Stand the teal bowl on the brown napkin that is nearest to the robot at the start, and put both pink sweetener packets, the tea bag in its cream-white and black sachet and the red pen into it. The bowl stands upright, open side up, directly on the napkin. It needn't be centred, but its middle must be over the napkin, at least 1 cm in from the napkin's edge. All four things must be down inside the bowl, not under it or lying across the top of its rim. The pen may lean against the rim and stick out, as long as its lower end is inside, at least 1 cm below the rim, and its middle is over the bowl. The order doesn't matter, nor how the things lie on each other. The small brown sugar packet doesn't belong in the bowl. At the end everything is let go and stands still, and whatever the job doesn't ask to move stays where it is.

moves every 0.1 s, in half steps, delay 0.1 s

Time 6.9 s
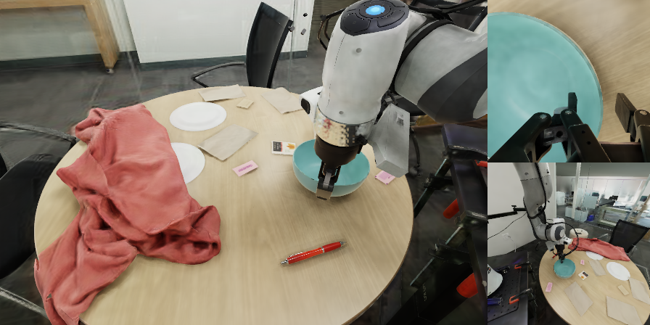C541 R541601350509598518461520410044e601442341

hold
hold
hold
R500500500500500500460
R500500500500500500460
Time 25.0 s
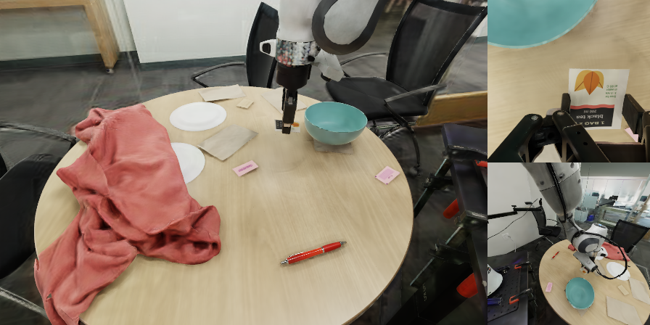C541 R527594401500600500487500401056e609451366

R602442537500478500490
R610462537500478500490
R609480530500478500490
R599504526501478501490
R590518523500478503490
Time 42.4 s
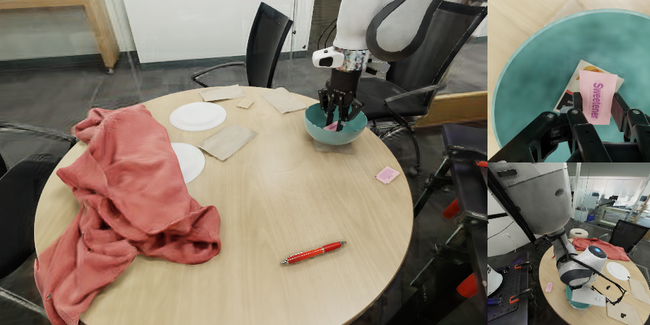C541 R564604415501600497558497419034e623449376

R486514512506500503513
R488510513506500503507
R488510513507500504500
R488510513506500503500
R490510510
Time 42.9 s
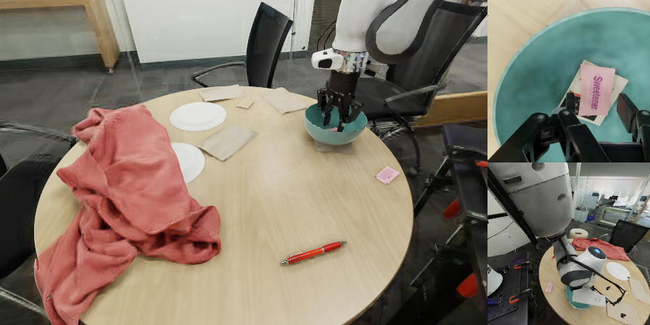C541 R563605415501600498558498419047e623450376

R492508506
R496504504
hold
hold
hold
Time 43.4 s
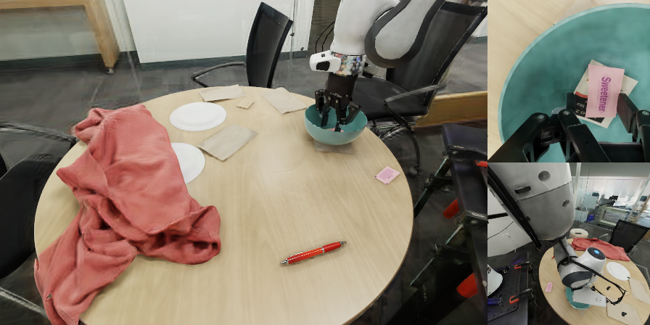C541 R562607416500600499558500419047e623451377

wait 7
R501466499
R501436499
R513400480
R529376456
R550390429497498497508
R566416408498496496508
R575442398497494494507
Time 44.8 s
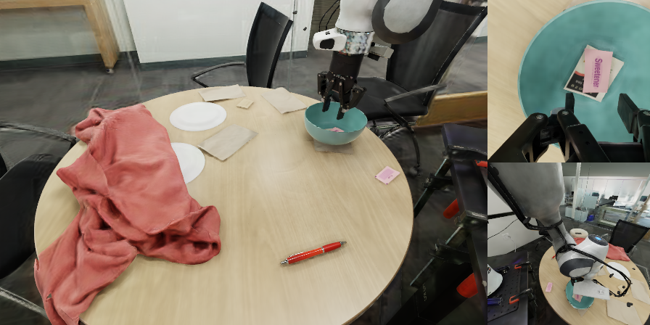C541 R562592414498600501558502418052e627442369

R577466394496494496500
R573480398499494499500
R570488404
R569496405
R567502407499496501500
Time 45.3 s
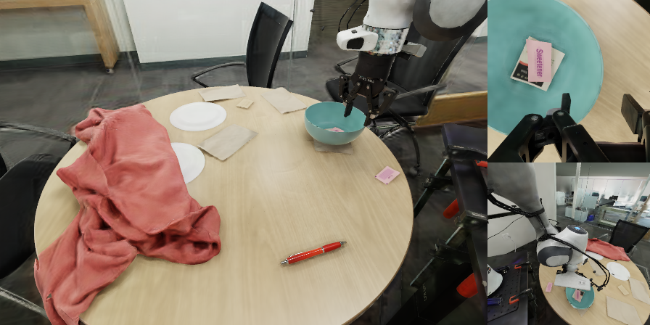C541 R572589396500600500560500420055e631434358

R565506410
R560516414
R558522420
R550524429503498500500
R536516449
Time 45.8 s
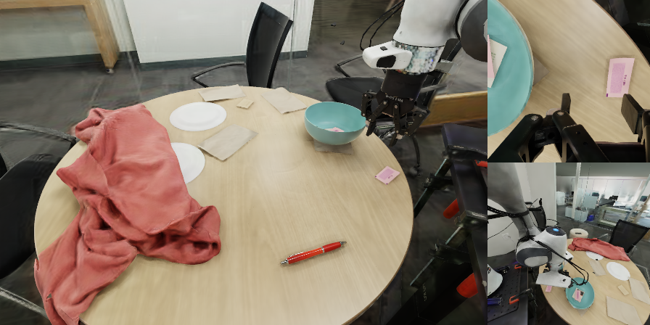C541 R582593380500600499562499421055e632431353

R527518462
R519520471
R517522475
R513524474
R509520478
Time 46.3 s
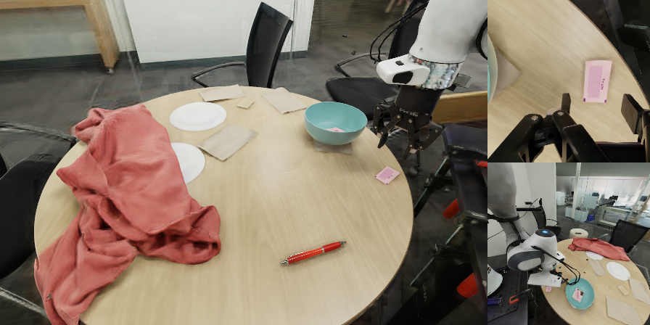C541 R587597374500600501563500422055e629432353

R506520484
R505520488
R504522490
R503522491
R501524493
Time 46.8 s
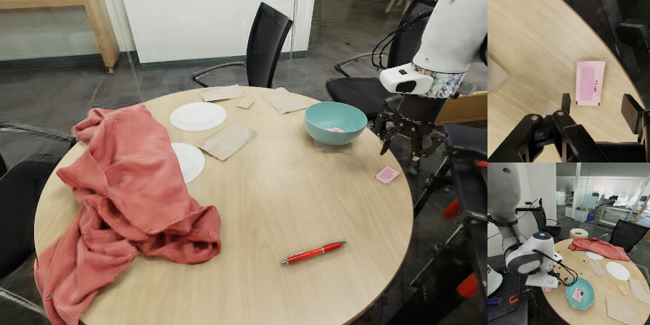C541 R588600371500600500562500422055e625434354

R500518497
R499514499
R496508502
R496506504e499506513
R496504504
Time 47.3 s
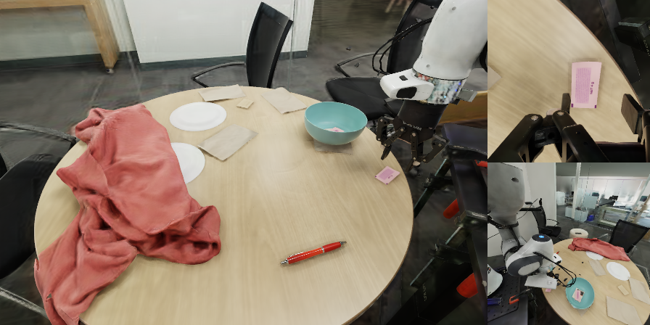C541 R588602370500600500562500422055e622435355

R497504506
R502506507
R502504504
hold
hold
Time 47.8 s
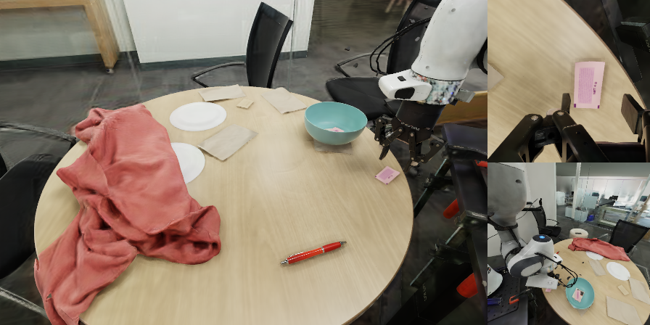C541 R588603371500600500562500422055e621436356

hold
hold
hold
hold
hold
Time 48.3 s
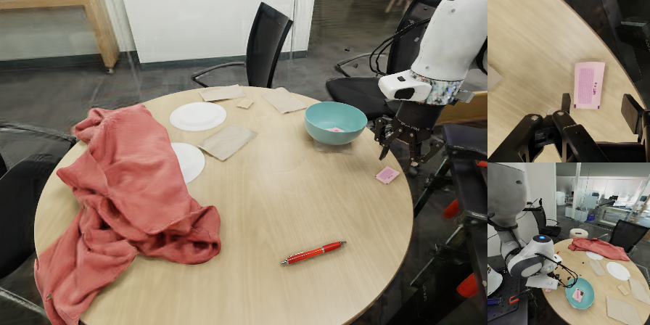C541 R588603371500600500562500422055e621436356

hold
hold
R503514503
R503526503
R502536504
R496538502
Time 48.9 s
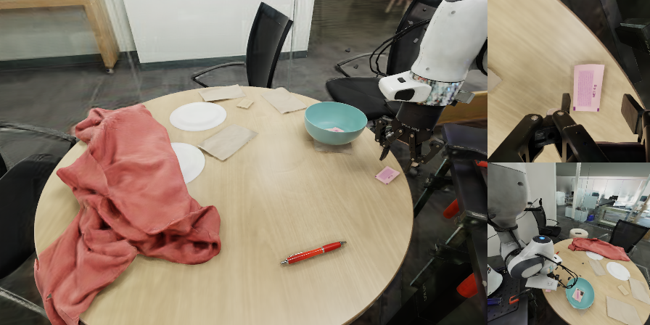C541 R589604371500600500562500422055e620437357

R494538500
R494534500500502500500
R494530503
R494528503
R494526503
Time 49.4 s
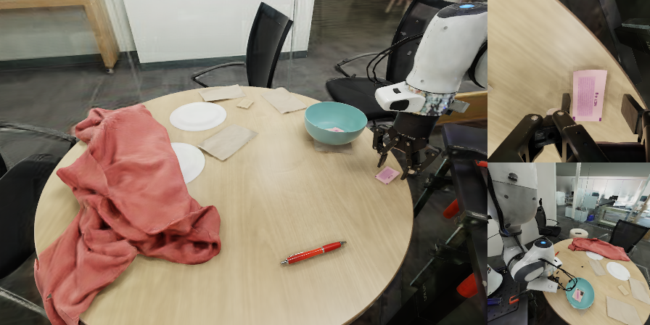C541 R589609371501600499562499421055e613442358

R494520503
R494514503
R496508504
R496506504
R496504504
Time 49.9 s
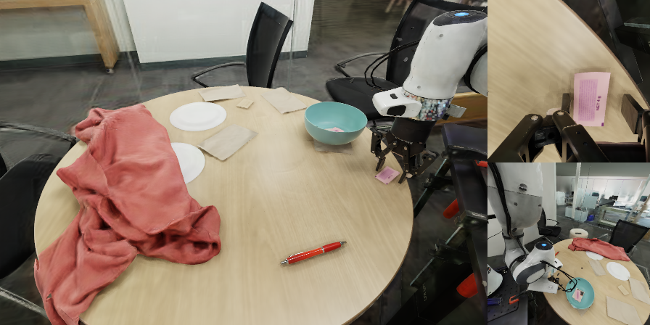C541 R589612371501600499562499421055e610444359

R497504503
hold
hold
hold
hold
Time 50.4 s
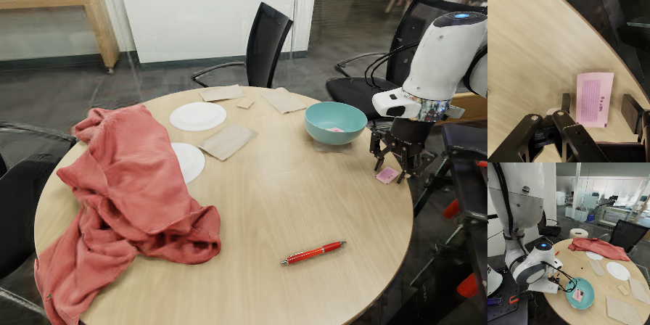C541 R588612371501600500561500421055e608445358

hold
hold
R500498500500498500484
R500498500500498500484
R500498500500498500478
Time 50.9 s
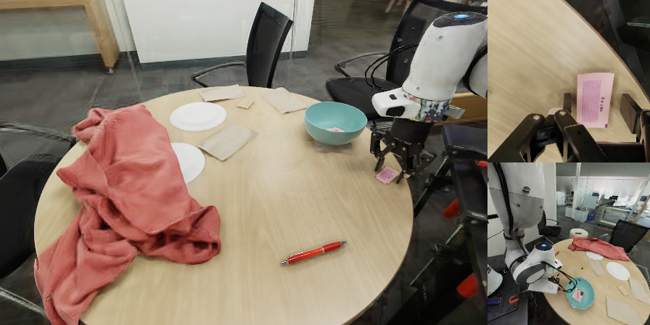C541 R588612371501600500561500421048e608445358

R500498500500498500488
R500498500500498500461
R503498500500498500467
R503498500500498500468
R503498500500500500468
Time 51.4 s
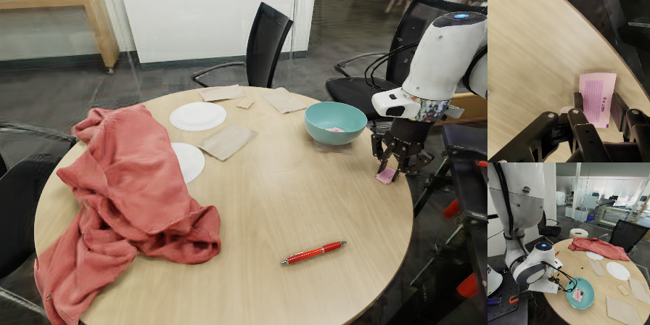C541 R588612371500600500561500421033e608445358

R503474500
R503452500
R496418513
R493388529
R501400534e639422473
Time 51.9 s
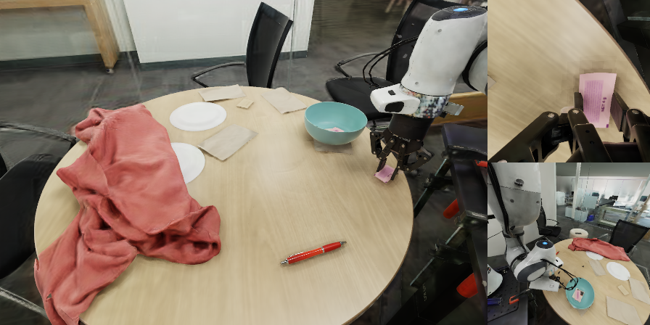C541 R585609371500600498562499421033e614442359

R514424529e599442467
R525454515
R523478496
R515488490
R512492492
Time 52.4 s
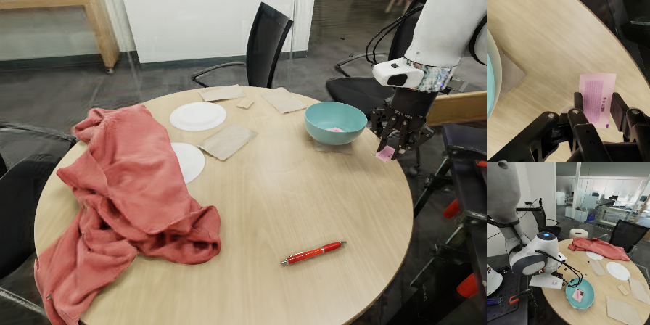C541 R585599375499600500561501421033e629434357

R511492497
R510490501
R509492503
R506494503
hold
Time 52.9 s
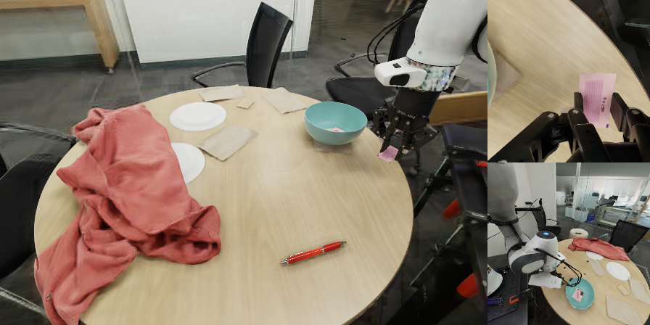C541 R586598375500600500561500421033e630433356

hold
hold
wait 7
R489484515
R480464530
R470454556500504500490
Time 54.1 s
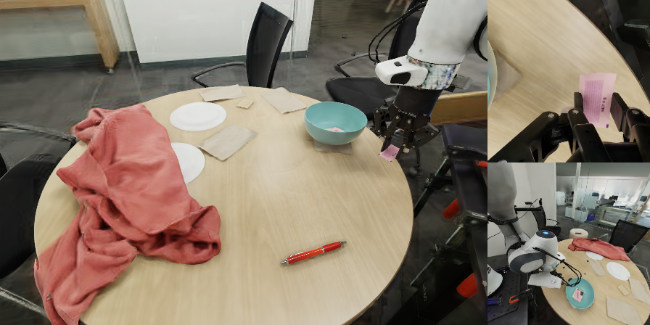C541 R586597375500600499561499421033e631432355

R463450578
R459452585503506500490
R455462587503506500490
R450472587
R448478588500506500490
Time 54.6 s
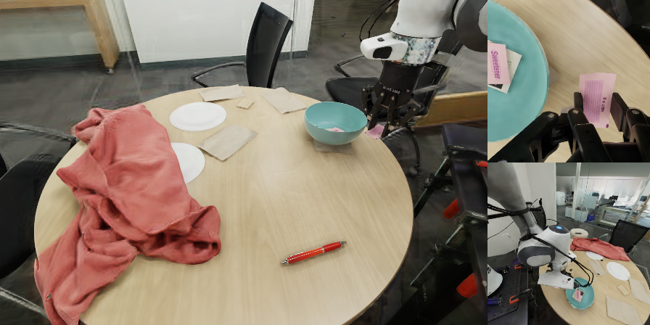C541 R580589388500600500559500419033e635431353

R455488570
R450502568496506502490
R446512573496506502490
R442520583496508502490
R452522573496506502490
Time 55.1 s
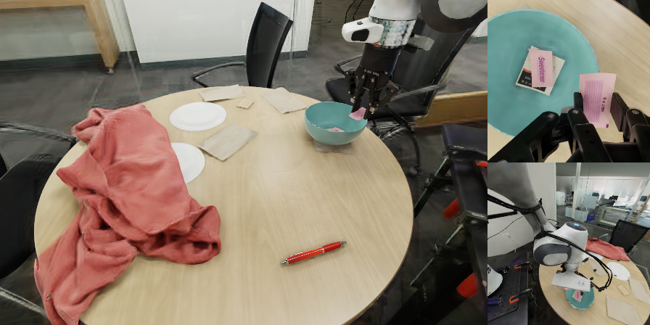C541 R572585401500600502556501417033e634433357

R455542570497506500490
R456560565
R457570564499504499490
R464564551497506497490
R473566535498506496490
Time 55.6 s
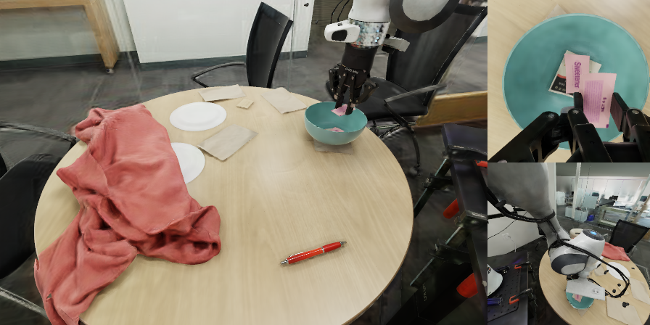C541 R566589412499600500554501416033e632439367

R483564525
R487560517
R489556515
R489546515
R489540515
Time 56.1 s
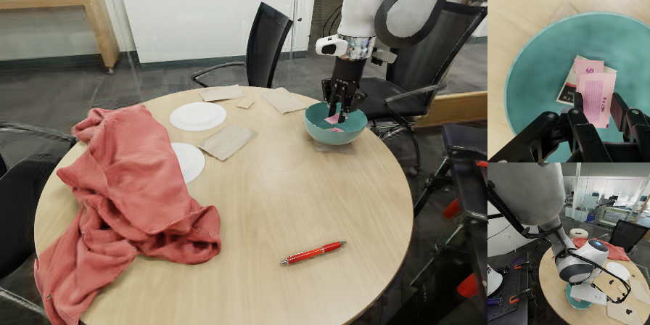C541 R564598415500600498553498415033e629446374

R489538515
R491538513
R489538512
R489540512
R489534512
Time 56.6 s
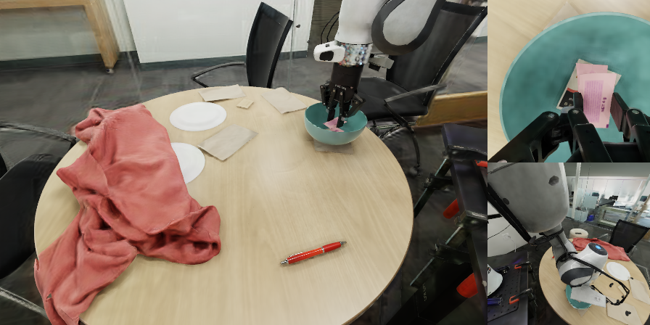C541 R564601415501600498553498415033e627448376

R489530512504502501514
R489524512504502501513
R490520510506502503513
R492520512506502503508
R493520510
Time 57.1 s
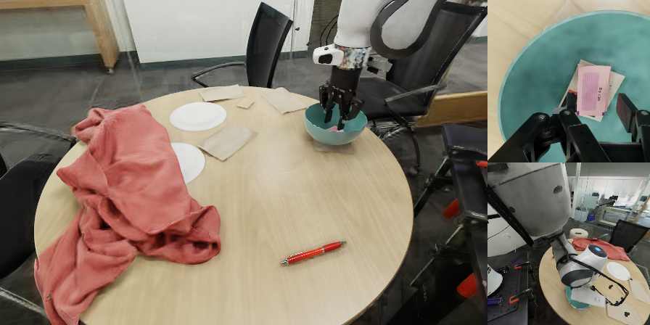C541 R564603415500600498553498415046e626450377

R495518506
R494514503
R494506503
R497500503
R500498503
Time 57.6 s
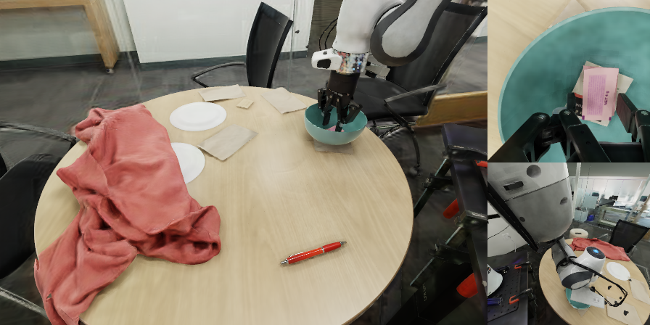C541 R563606416500600500552500415046e625451378

R501496501
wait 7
R501466499
R501434499
R495404470499502499500
R492386438
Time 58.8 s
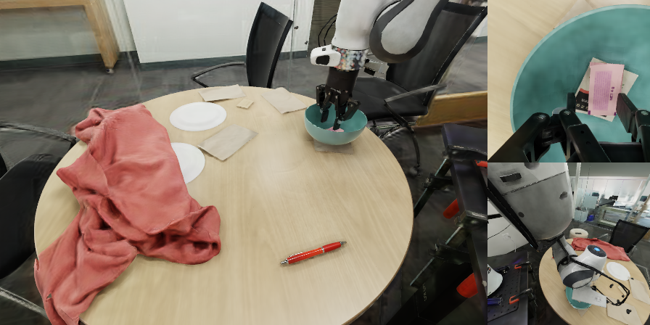C541 R561602417498600501552502414046e625450377

R494402410496504496490
R495426394497506494490
R499448390497508494492
R508470418497506494500
R504478419497508494500
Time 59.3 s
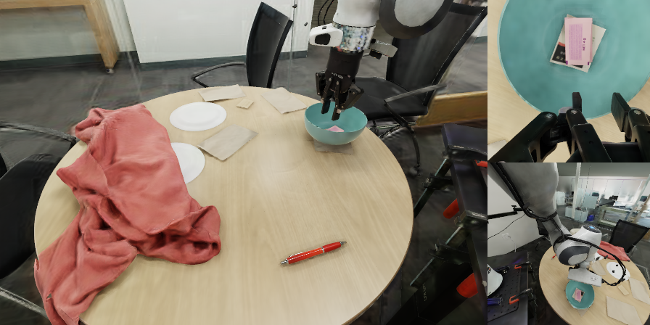C541 R555588404498600501550502413036e627440366

R497482418497508497500
R488482407497510497500
R490482425499508499500
R487484423499508499500
R487486420500508500500
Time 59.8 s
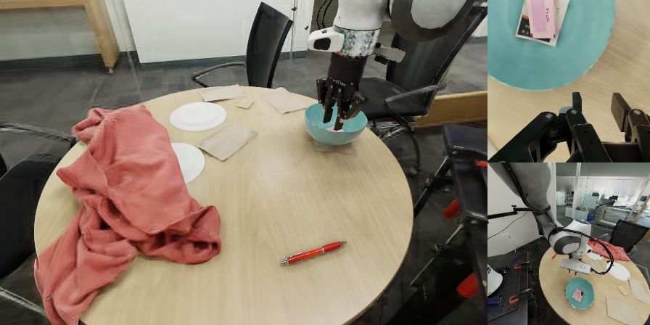C541 R553587390500600500547500412036e625437360

R482488410500510500500
R489488427500508500500
R487490425500508500500
R484492423500508500500
R481494412499510501500
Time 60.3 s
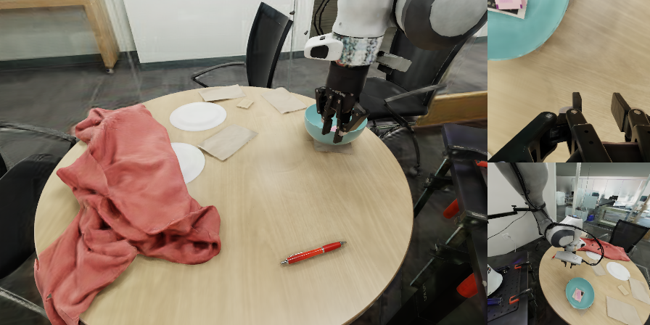C541 R549587376500600500544500410036e623435355

R486494430500508500500
R487496428500506500500
R486496427500508500500
R481500417501508501500
R486498435501506501500
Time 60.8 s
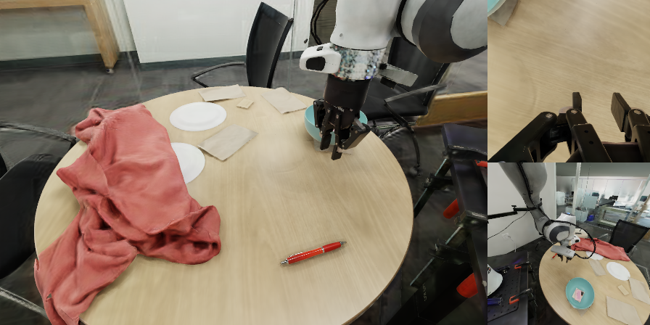C541 R544587362500600499540499409036e619435352

R486502433501506501500
R485506431503506500500
R482512423501506499500
R486510438
R482516434500506500500
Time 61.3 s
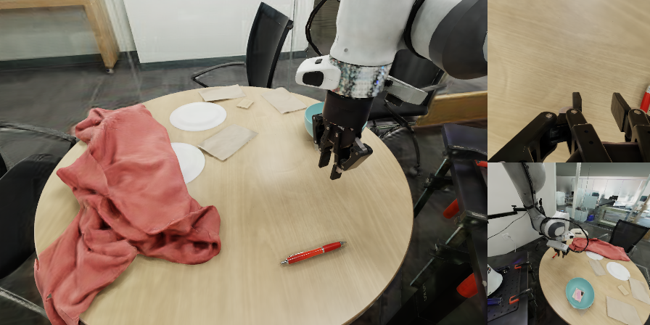C541 R541588348500600500537500407036e615435347

R478522433500508500500
R473526423499508501500
R476524440
R472528439499506499500
R471532440499506499500
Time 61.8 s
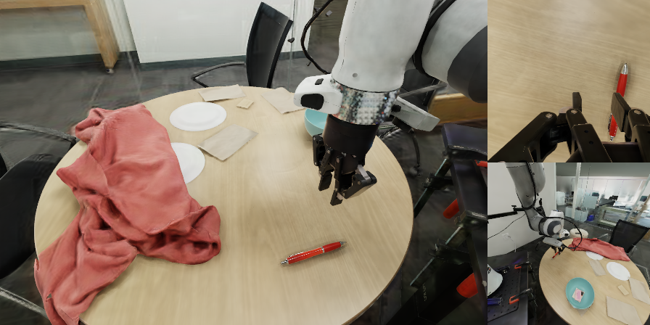C541 R538591334500600500534500406036e610437344

R468534435499506499500
R473530447e457524482
R476530456e460524482
R479530464500504500500
R480530468
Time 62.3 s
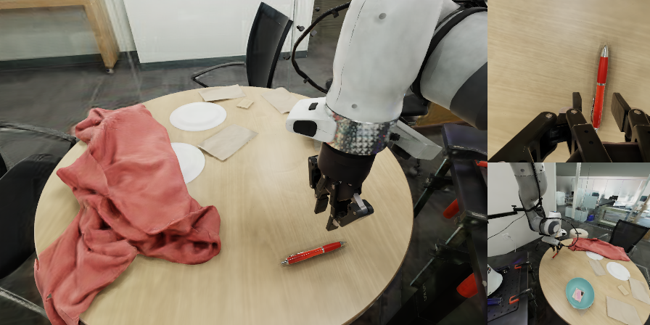C541 R534595324500600500532500405036e604440341

R483528471499506499500
R485524478
R487524485
R488524492
R488526492
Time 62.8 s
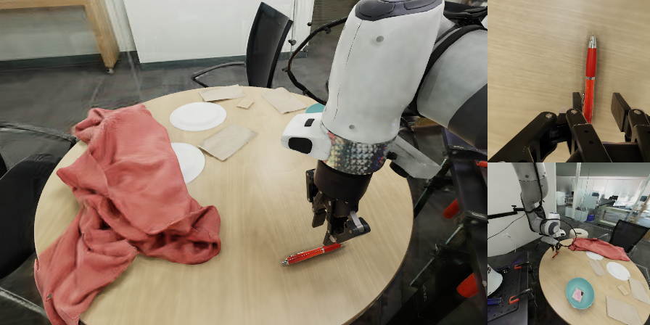C541 R533598319500600500530500405036e600442338

R490526490
R490528490
R491522492
R491518495
R493512496
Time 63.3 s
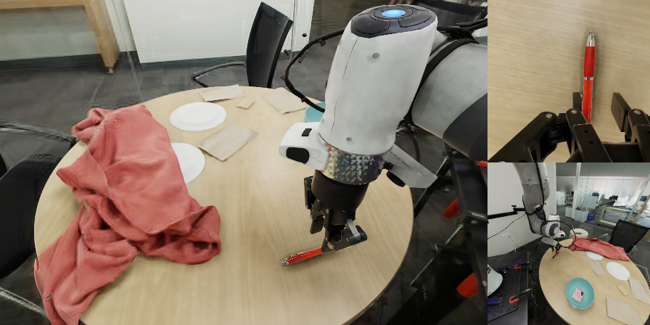C541 R532601318500600500530500405036e598444338

R493510499
R493508499
R493508499
R496508499
R497506497
R499504499
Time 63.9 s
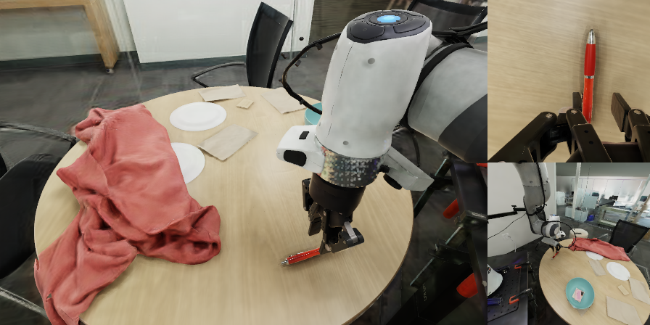C541 R531602318501600500530500404036e597445338

hold
hold
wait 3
R501514501
R501526501
R501534501500498500500
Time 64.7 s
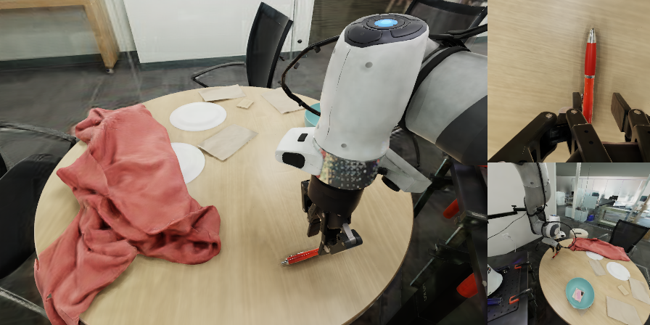C541 R531603318500600500530500404036e596446338

R500536500
R499534499
R496528499
R496524499
R496522499
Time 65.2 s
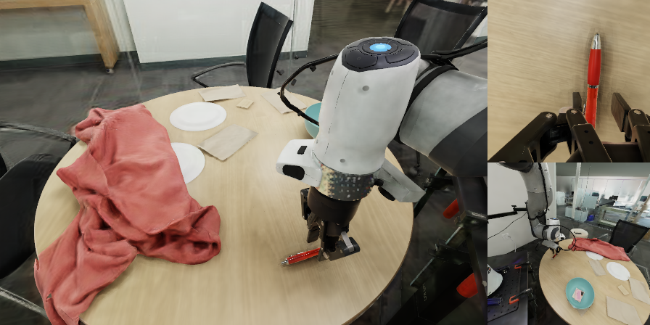C541 R532608318501600500530500405036e592450338

R496522499
R496518499
R497512500
R499506499
R499504499
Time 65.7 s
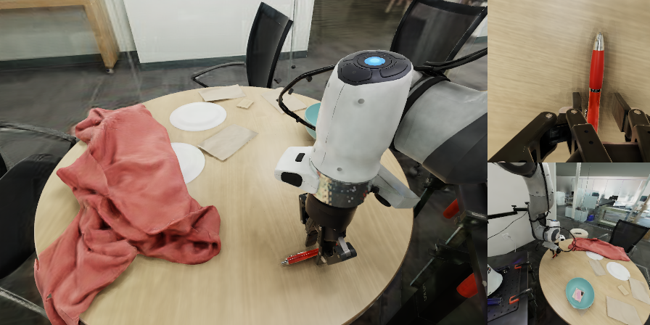C541 R531611318501600500530500405036e590452338

hold
hold
R499502499500500500482
R500502500500500500482
R500500500500500500477
R500500500500500500486
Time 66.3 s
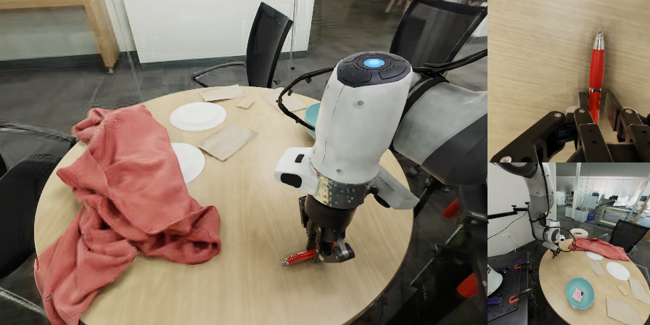C541 R531612318501600500530500405020e590452338

R500500500500500500485
R500498500500500500489
R500498500500500500489
R500498500500500500489
R505480515
R510462528
R519448553
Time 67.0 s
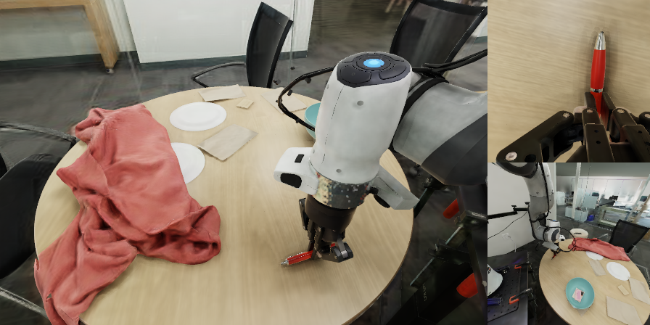C541 R531612318500600500530500405011e590452338

R530438574
R543436580
R543450559
R546456548
R542462537500496494490
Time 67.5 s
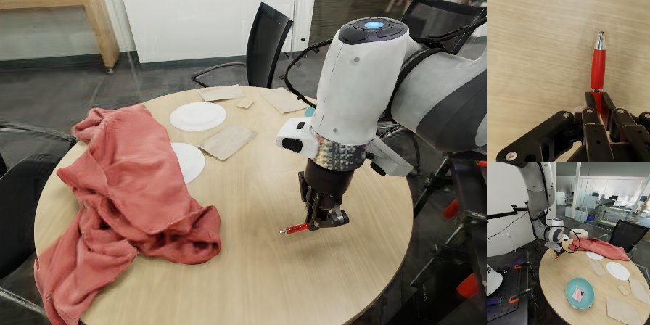C541 R532605331498600500529501404011e596448344

R541466532500496494490
R539468534
R537470531
R535472524
R532472521
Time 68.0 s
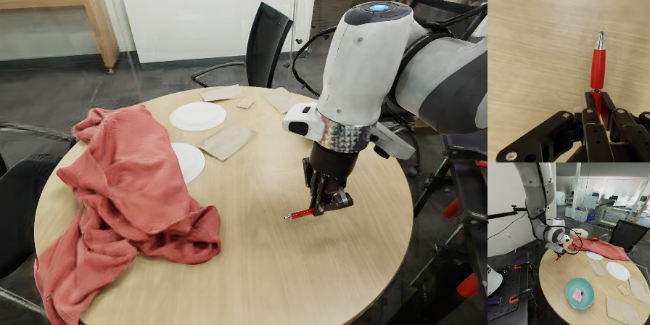C541 R534602337498600500530501405011e600445346

R532474519
R530474517
R532474519
R529478513
R527480509
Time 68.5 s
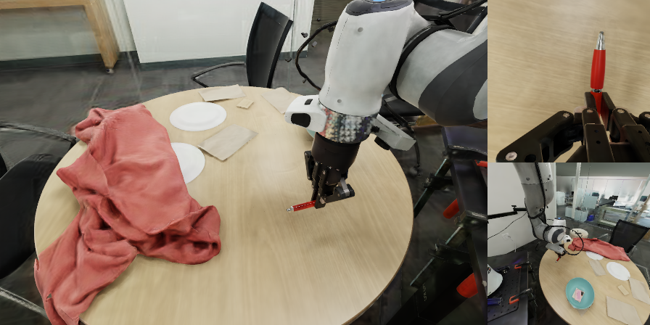C541 R535601340498600500530501405011e602444347

R527482503
R526482502
R524482501
R520482502
R514486502
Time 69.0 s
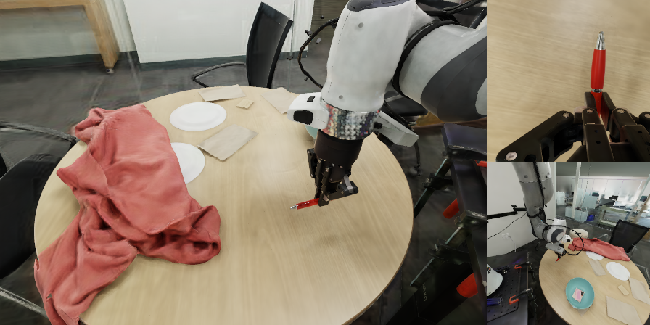C541 R537600340499600500530500405011e604443348

R509492503
hold
hold
R496504499
R496504499
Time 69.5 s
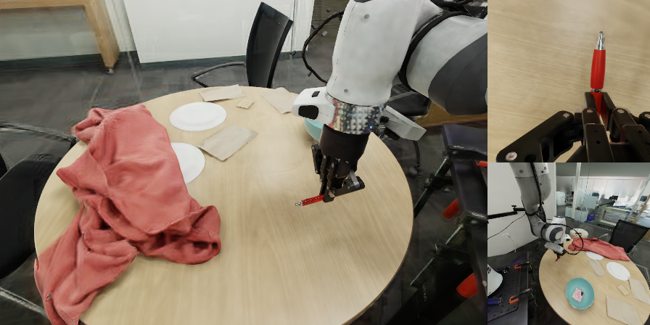C541 R539598341500600500531500405011e606441347

R496504499
R496504499
R496504499
R496504499
R496504499
R496504499
R504496520
R509488541
R518478566
R526470584
R530466582
R534462581
